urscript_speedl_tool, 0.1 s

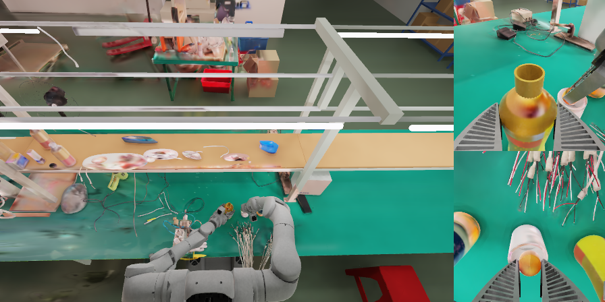R 165 1491 612, -10 95 30, -96 -1 -28, 31. L 42 1450 603, 45 56 69, 84 0 -55, 78. Camera 1576, 1 79 62, 100 -2 0

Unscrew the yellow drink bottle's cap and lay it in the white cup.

speedl(in_tool([-0.059, -0.009, -0.008, -0.06, -0.04, 0.01]), a=5) # right
rq_move(204) # right
speedl(in_tool([0.003, -0.005, 0.000, 0.00, 0.00, 0.00]), a=5) # left
rq_move(102) # left
